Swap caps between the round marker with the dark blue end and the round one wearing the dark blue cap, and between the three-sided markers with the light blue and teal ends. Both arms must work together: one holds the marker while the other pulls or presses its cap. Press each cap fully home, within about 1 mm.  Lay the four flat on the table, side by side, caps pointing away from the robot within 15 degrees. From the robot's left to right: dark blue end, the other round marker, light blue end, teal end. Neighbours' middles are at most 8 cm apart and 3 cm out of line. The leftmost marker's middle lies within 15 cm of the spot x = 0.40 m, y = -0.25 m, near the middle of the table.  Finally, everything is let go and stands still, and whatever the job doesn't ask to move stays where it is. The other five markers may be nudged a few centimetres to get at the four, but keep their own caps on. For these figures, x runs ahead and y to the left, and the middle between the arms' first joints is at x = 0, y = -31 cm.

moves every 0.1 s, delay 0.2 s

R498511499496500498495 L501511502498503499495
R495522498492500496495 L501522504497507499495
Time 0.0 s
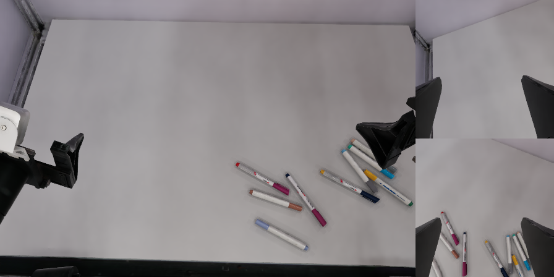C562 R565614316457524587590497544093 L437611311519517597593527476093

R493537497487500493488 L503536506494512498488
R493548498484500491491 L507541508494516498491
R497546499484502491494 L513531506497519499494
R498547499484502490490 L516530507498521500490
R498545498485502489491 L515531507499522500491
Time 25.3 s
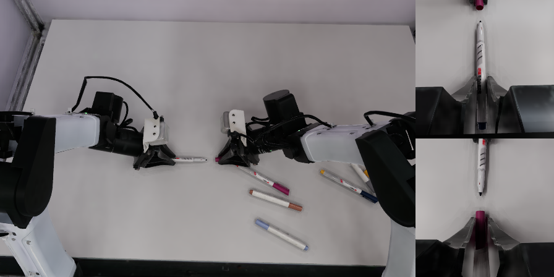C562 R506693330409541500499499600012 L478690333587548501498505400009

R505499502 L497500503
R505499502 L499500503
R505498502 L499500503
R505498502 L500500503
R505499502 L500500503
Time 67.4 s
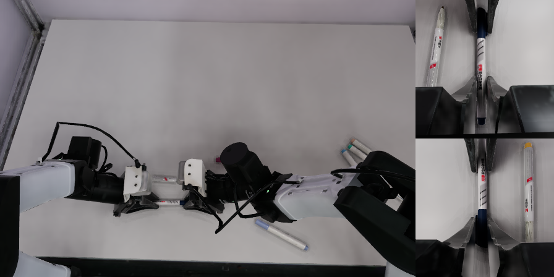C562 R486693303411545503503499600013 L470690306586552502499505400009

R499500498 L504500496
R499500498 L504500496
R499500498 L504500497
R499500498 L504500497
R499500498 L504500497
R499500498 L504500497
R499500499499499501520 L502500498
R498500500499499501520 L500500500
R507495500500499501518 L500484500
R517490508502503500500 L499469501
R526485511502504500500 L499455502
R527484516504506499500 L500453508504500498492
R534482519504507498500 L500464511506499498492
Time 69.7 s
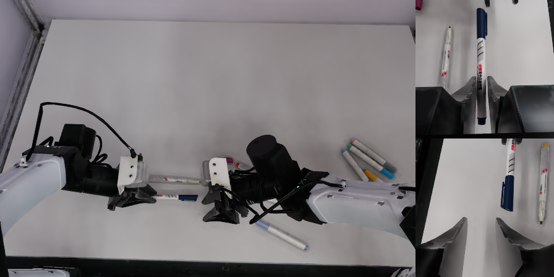C562 R497682296409542492494506600032 L470678306586552500498505400009

R533502533505506498500 L501499521499484498492
R537500531504503499500 L500502524498480498492
R531497523503500499500 L500504521497481499492
R531496520503498500500 L499505524497480500492
R531494521503497500500 L498506527498478501492
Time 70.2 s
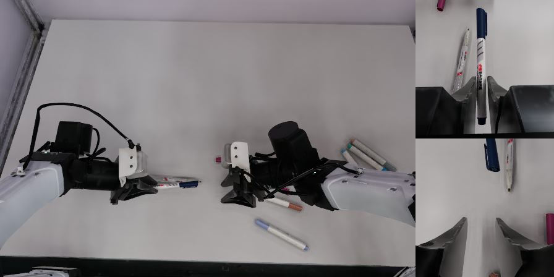C562 R508684307410544501503503600032 L470676312586550512510506401009

R530491524503497501500 L498506526498479501492
R532490527503498501500 L499506528499477501492
R533493524502497501500 L498504531500476501492
R529498518501496500500 L498504529500478501492
R528502515499496499500 L497503533501475501492
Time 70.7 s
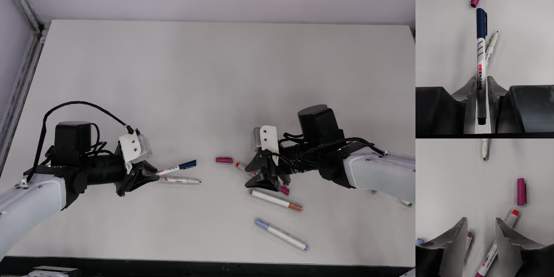C562 R522683316410543503503500600032 L470677320581550529532504405009

R526505512498496499500 L496503537501472501492
R517505506497497499500 L495506539500469501492
R510504502498497499500 L494508541499467501492
R502503497498497499500 L492507542499465501492
R499502498498498500500 L491505544500464501492
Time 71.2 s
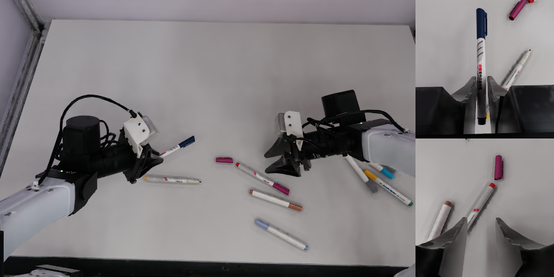C562 R532682323410543503502498600032 L471677330570551549555505417009

R498502500 L491500547502464500492
R498501502 L490495551504463500492
R498501502 L490491553506463500492
R499501501 L490490552506463500492
L490492550506463499492
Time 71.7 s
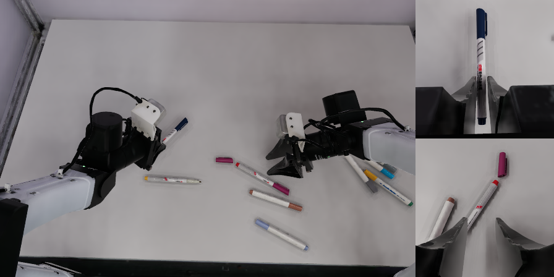C562 R533682322410543501501499600032 L470681341548557567580504440009

L489494547506463499492
L489501538506464499492
L489506530506464500492
L489510521506468500492
L489510515507471499492
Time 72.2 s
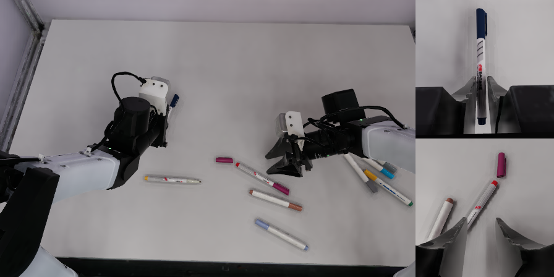C562 R533682322410543500500500600032 L470682355521557579595506470009

L489503513508478499492
L491496512508484498492
L493491511508489498492
L495491510507491498492
L497492510507493499492
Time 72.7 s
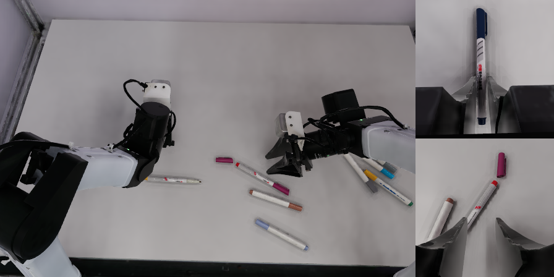C562 R533682322410543500500500600032 L468688356502558582599509491009

L497492510507493499492
L498498509506495499492
L499505506504497499492
L500509503502498500492
L500510501
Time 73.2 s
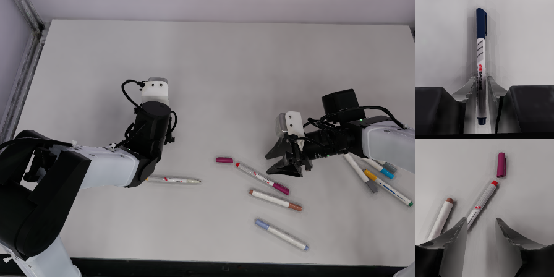C562 R533682322410543500500500600032 L467687358498554584600508497009

L499507500
L500503499
L499502498501500500522
L499502498500500500522
L499503497500500500519
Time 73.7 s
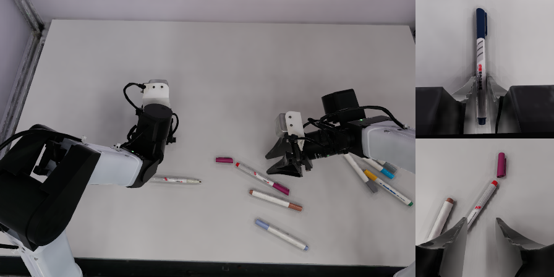C562 R533682322410543500500500600032 L467689359497553585600508499009

L498505496
L498505496
L498505496
L498506495
L498506495
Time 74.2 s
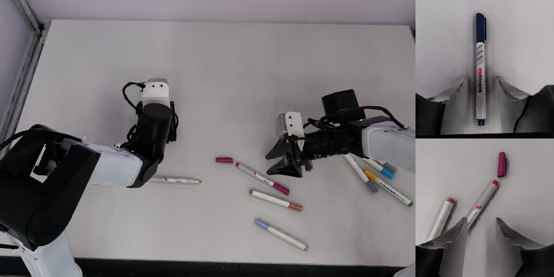C562 R533683322410543500500500600032 L468688360498551586600507499030

L499505497
L500496499
L500488500
L501481500500504500500
L501475501500509500500
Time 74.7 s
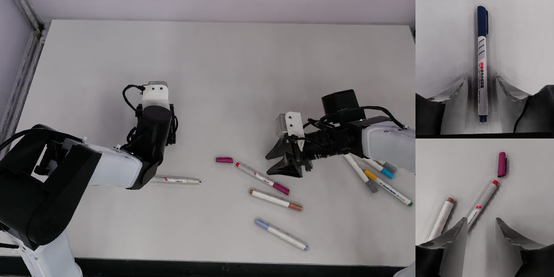C562 R533683322410543500500500600032 L467690359497553585600507499030

L502469499501515500500
L503466498501521500500
L503472491501526500500
L504482484500529501500
L508490477500532501500
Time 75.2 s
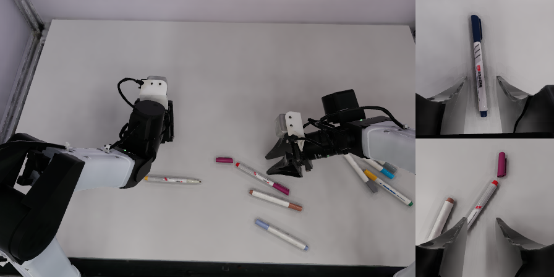C562 R533683322410543500500500600032 L468683358506552585599506489030

L511493474500533501500
L512492474501534500500
L512489475503534500500
L512488474504534499500
L512489472503535499500
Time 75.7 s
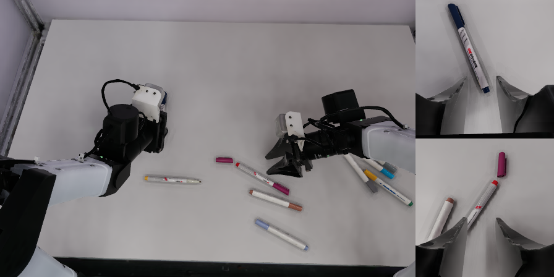C562 R533683322410543500500500600032 L468683351532555577591505459030

L512489471503535499500
L512489470503536499500
L513491468503536498500
L512492465502536498500
R493501503 L512492465502536498500
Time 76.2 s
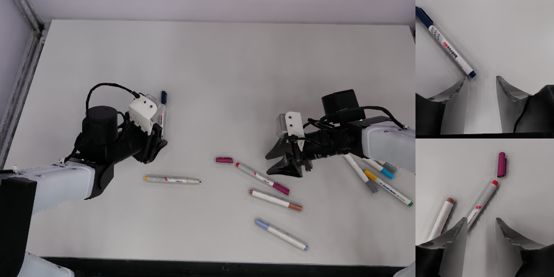C562 R533683322410543500500500600032 L469682344556554563573505432030

R486503505 L511491465502536497500
R475505508 L511487467503536496500
R469506512 L511484470504535495500
R464506518 L510484469504535495500
R465504523502503499500 L510487468502533495500
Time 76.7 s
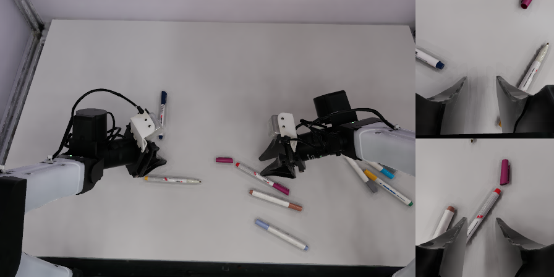C562 R528684321409542497498502600032 L471684333574555539545503411030

R473500526504504498500 L508490472500527495500
R477498527505505499500 L507493473498524494500
R481497525505505498500 L506494474498521494500
R482499523505505498500 L505493478498519493500
R483499521505504498500 L505491481498516493500
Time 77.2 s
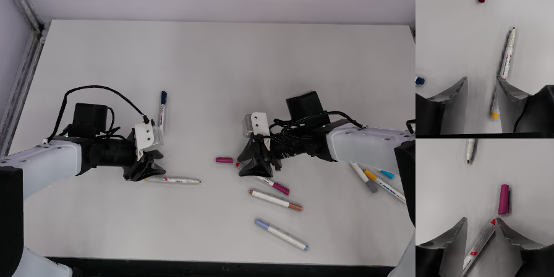C562 R516687324409542495497504600032 L473684326582556514513506401030

R488498520505504499500 L505489484498512492500
R490497520505504499500 L505489487498510492500
R491497520505504499500 L505490489498509492500
R490497519505504499500 L505491492498509492500
R489497518505504499500 L505492493498509492500
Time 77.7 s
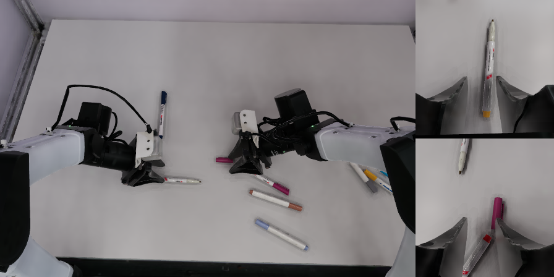C562 R512688325410542495497505600032 L473685322583556503500506400030

R489497518505504499500 L505491492498509492500
R491496518505504499500 L505489493498506491500
R494496518505504499500 L505486494498504491500
R497495517505504499500 L505484495497502491500
R498496516505504499500 L505484496497501491500
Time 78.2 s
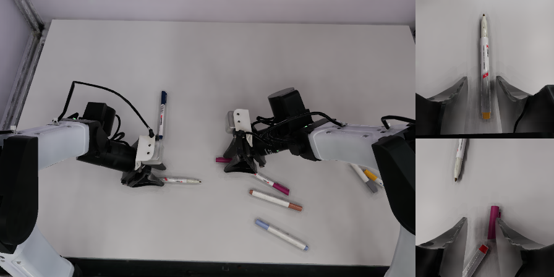C562 R509689326410542495497505600032 L473688321582557496491506401030

R498496516505503499500 L505484497497501491500
R498496516505503499500 L505484497497500491500
R498496514504503499500 L504486497497500492500
R499498509503502499500 L504489496497500494500
R501500504 L503493496497500496500
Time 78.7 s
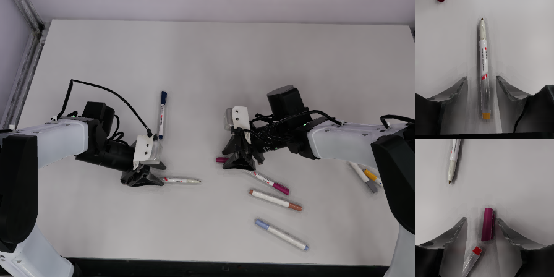C562 R508688329410543498499502600032 L473686321584554495490507401030

L503495497
L501498499
hold
hold
hold
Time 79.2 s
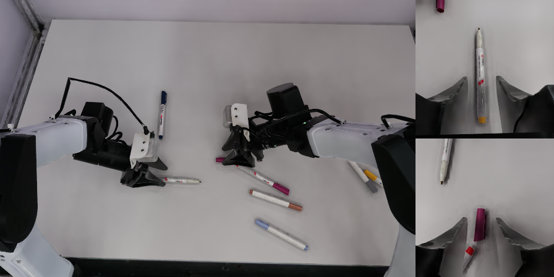C562 R508688330410544500500500600032 L474684320587549493490504401030

hold
R498504498500504500500 L498506501
R497509498500508500500 L497512501501498501500
R498515498500508500500 L497517501
R499519496499506500500 L497521500
R499516498499504500500 L498522497
R501514499499503500500 L498519496498498501500
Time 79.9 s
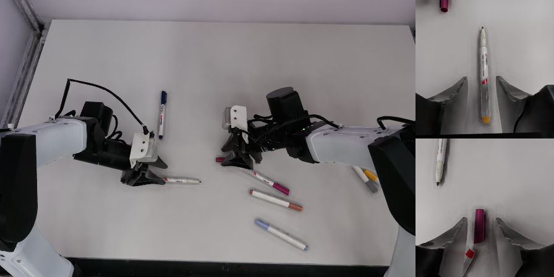C562 R507690330410544505505500600032 L474685321587549495490507401030

R501510496499502500492 L498514496498498501494
R502507495499501500492 L498510495498499501494
R502506494499501499494 L498509495497499501500
R502506494 L498509494497499501500
R502506494 L498508494497499501500
